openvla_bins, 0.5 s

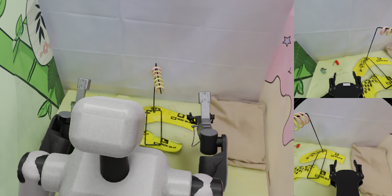R 222 72 1334, 4 -28 96, 100 1 -4, 70. L -224 32 1384, 23 -23 95, 96 23 -18, 70. Camera 1241, 0 -65 -76

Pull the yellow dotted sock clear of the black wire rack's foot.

116 145 132 125 107 102 188 166 118 142 135 157 142 201
